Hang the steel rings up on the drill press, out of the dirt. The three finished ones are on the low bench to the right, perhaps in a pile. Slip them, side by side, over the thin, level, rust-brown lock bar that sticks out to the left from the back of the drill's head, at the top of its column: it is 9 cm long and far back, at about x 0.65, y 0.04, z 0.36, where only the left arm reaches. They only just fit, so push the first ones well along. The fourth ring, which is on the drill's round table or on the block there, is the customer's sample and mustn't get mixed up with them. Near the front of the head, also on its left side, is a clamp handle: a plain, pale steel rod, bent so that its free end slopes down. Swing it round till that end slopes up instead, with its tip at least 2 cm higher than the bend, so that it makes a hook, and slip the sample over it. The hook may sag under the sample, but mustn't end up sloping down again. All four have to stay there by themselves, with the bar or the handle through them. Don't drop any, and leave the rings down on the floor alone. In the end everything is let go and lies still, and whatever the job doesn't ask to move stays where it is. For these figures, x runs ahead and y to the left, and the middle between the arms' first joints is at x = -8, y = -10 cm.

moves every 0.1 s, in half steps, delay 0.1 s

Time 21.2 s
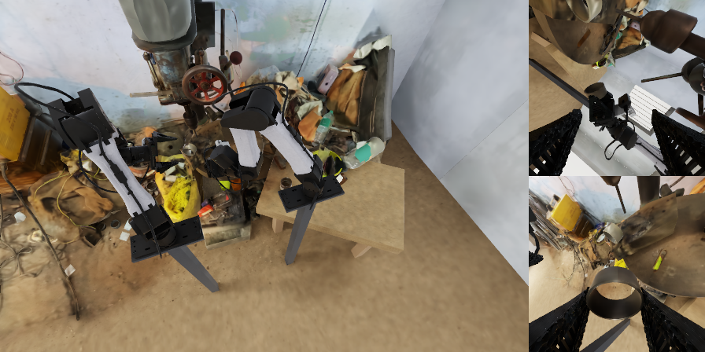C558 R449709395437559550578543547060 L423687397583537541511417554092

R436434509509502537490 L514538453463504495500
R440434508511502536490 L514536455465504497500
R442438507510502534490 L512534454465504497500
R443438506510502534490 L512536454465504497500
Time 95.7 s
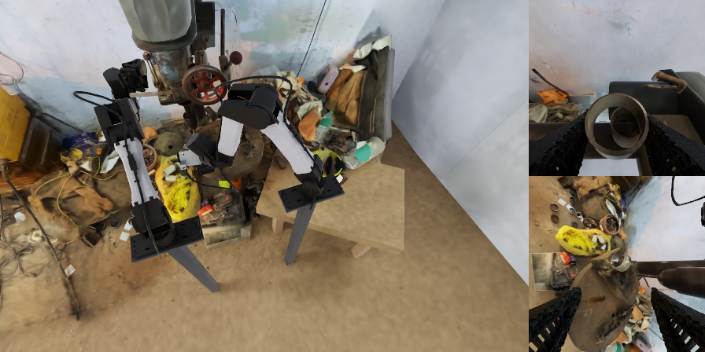C558 R435704406447563557489428569092 L376665493513499599500400499063

R495502507 L481444506523482501490
R495502507 L478442506523482501490
R497500506 L478442506523482501490
L480444505522484504490
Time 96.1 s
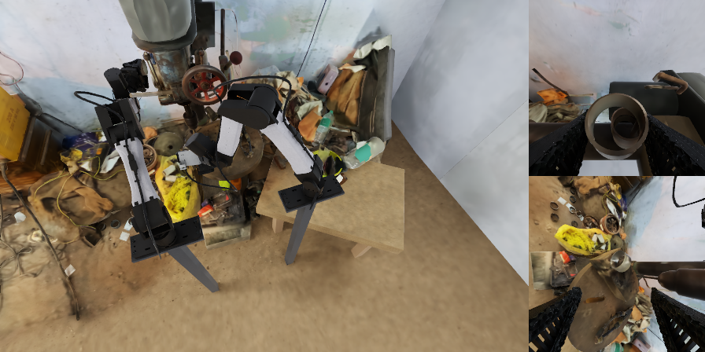C558 R435704406448563557488428568092 L376665494512499599500400499063

L484446503521486505490
L487454501518490505490
L490462498515492505490
L494472497512496505490
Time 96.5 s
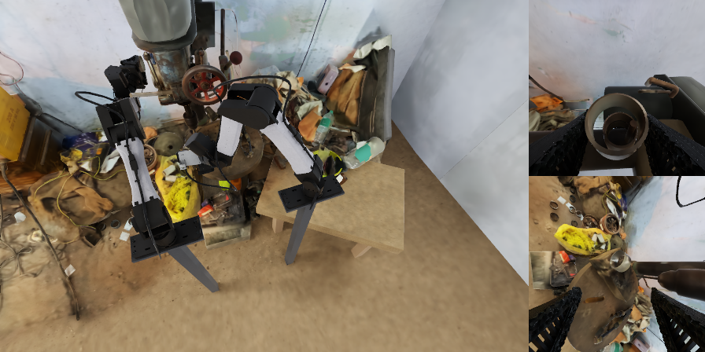C558 R435704406448563557488428568092 L374661495507495600500400495063

L497478497510498505490
L500488497506500503490
L501494499
hold
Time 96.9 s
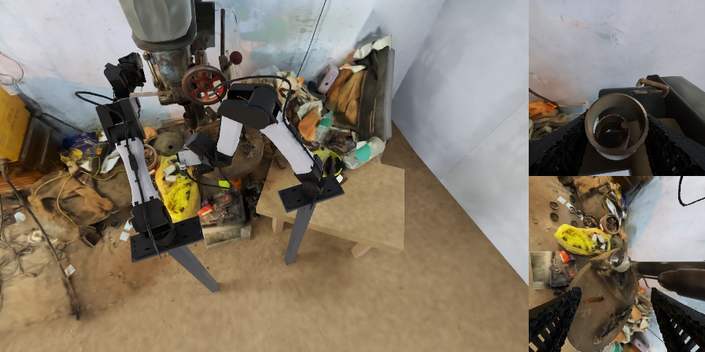C558 R435704406448563557488428568092 L373658494505490599502401490063

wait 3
L501504499
hold
L503504500
L501504499
L501504499
hold
hold
L503504500
R499500501501498499500 L503502500
R499502501503496497500 L506502500500502500490
R496504504506492492500 L513498502
R494504505508488485500 L520494504503504500490
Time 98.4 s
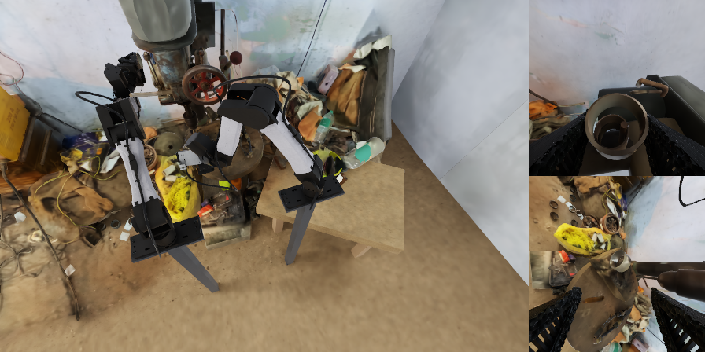C558 R435705407448563557486428568092 L373658494505490599502401490063

R491506511514480477500 L531488507504506502490
R491508511517476471500 L539480508508506503490
R494514511519472464500 L542480508508506503490
R495518510519470461500 L542480508508506503490
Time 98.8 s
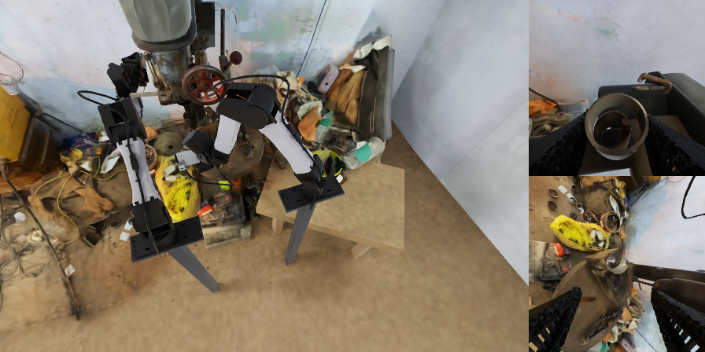C558 R433705409449564558475425561092 L377658495507490599502401490063

R495518510519468458500 L539486508507506502490
R497518511519466458500 L535490506504506502490
R498518510521464457500 L532494506501506501490
R500518508518466460500 L529496506500506500490
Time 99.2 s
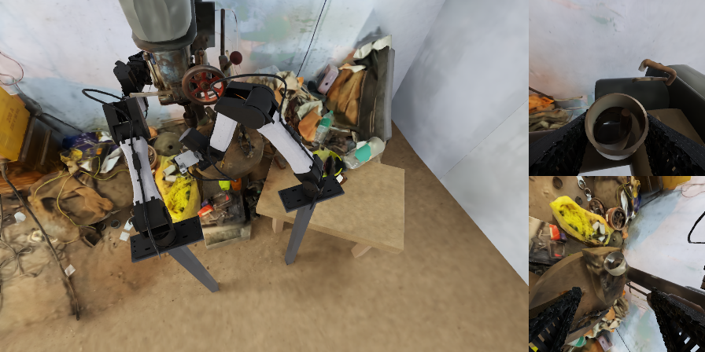C558 R431706412452566558454425548092 L384658497511489599502401488063

R501516501513474467500 L524496505
R501516501511476471500 L522498504
R501516501511476471500 L524500505499504499490
R500516503510476472500 L527502506
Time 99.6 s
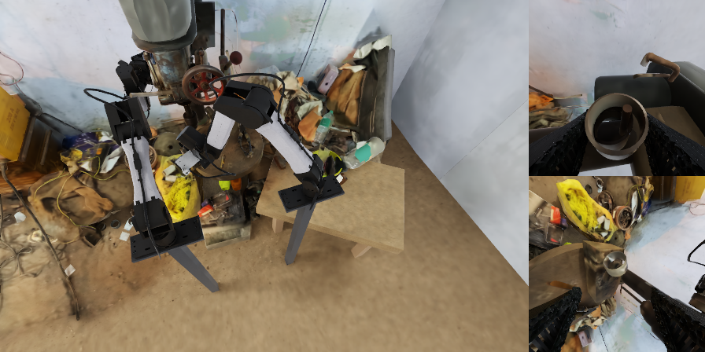C558 R430707413455569557438430535092 L386658497512489599502401489063

R500516506511476471500 L528504507496504498490
R498516507510474469500 L528506507496506498490
R500514503508478474500 L525504507496504498490
R503514500507482478500 L521506505496504498490
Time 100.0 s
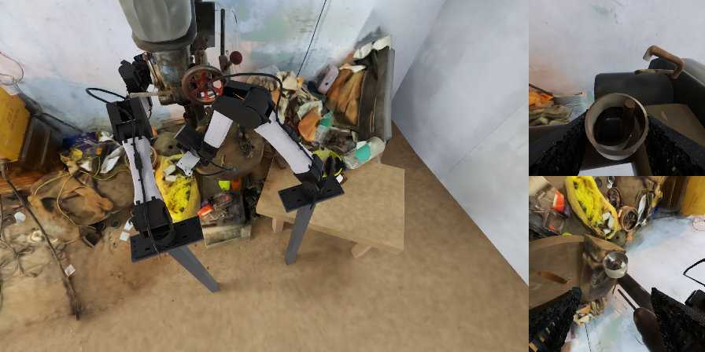C558 R429708415457570557426436523092 L388658498513489599501401489063

R506512495502488485500 L515506505
R506512495501492489500 L512506505
R506510495499496493500 L511504503
R504508496 L511504503
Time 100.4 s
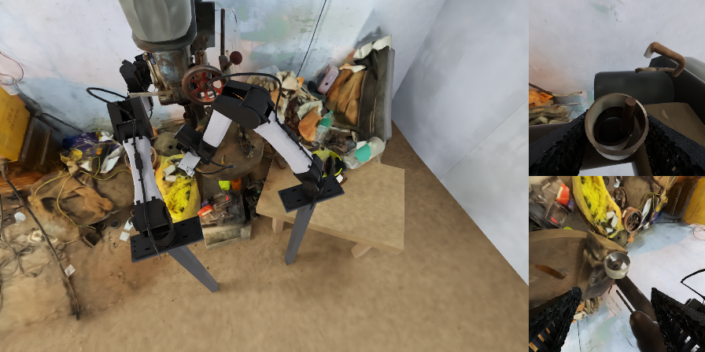C558 R429709416459571556421441518092 L389658498514489598501401489063

R504508496 L511506503
R502508496 L511504503
R500504497 L508504503
L506502500
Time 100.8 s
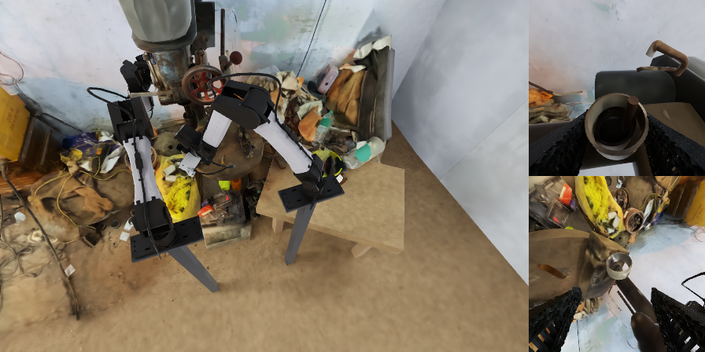C558 R430709415460572556420442517092 L390659498514490599501401490063

L504498502
L504500502
L504498502
L504498502
L504498502
L504498502
L504498502
L504498502
L504500502
L504498502
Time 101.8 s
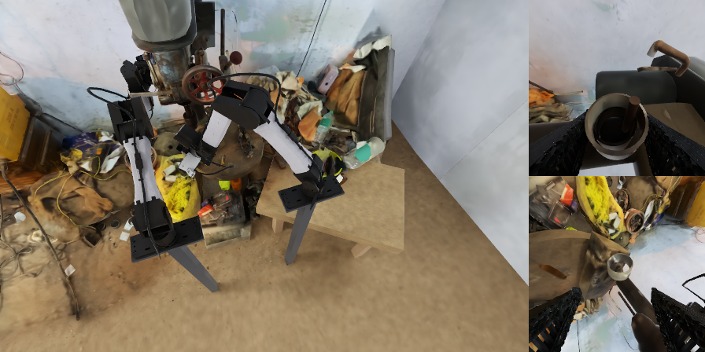C558 R430710415460573556420443517092 L390659498514491599501400490063

L503498500
L503498500
L504498499
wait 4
L503498500500502500532
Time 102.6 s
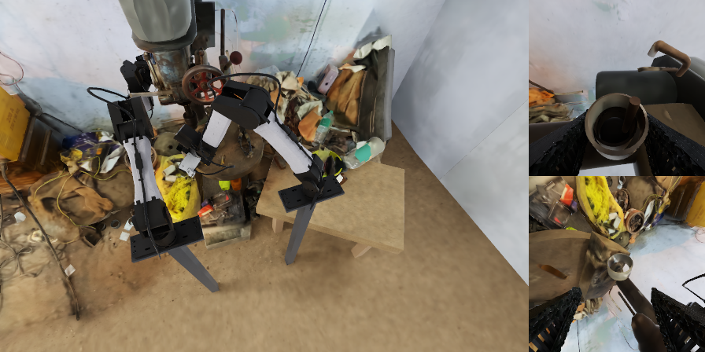C558 R430710415460573556420443517092 L390659499514491599501400491063

L503498500500500500532
L503498500500500500527
L487496498
L485494498
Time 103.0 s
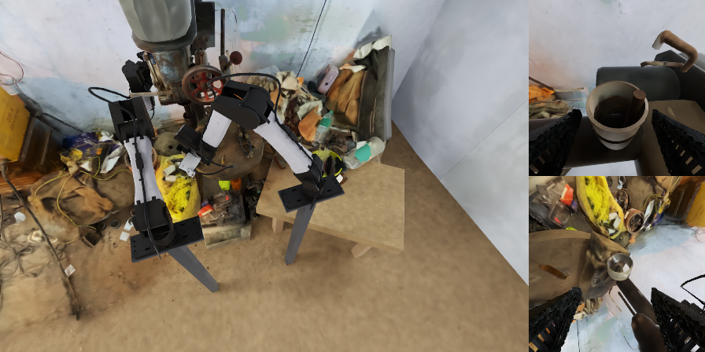C558 R430710415460573556420443517092 L392660499517492598500400492093

L485494498
L485494498
L482496498501494499500
R499500501500500497500 L478496496501494499500
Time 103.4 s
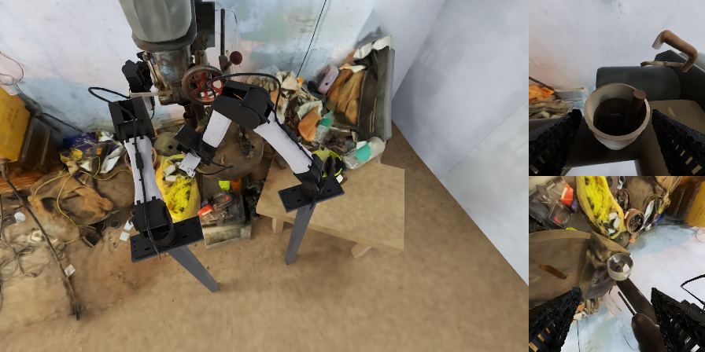C558 R429710415460573556420443517092 L392660499517492598500400492093

R496500504500500494500 L466496493500492500500
R494502505500500492500 L454496491501490501500
R494508505498502486500 L434496487501488501500
R498518507497502479500 L420494483501486501500
R503524506496502474500 L396494478501482501500
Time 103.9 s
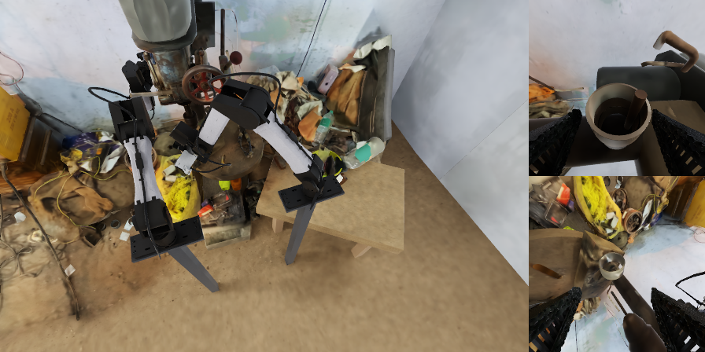C558 R426707417460573555420443517092 L392660499516492598500400492093

R510528508496504471500 L380494471501480501500
R514530506497504470500 L374494465501478501500
R515528508499504469500 L376498461500478500500
R518528508499504469500 L385504453497478500500
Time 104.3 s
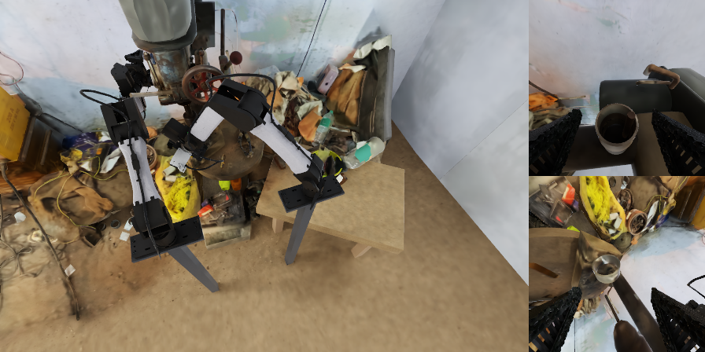C558 R422707418465577554416449519092 L379660496509492599500400492093

R521528508500504470500 L391506445497478500500
R522528507500504473500 L395500441497478500500
R524528505500504473500 L394492437500478503500
R522528504501504475500 L393486435501478504500
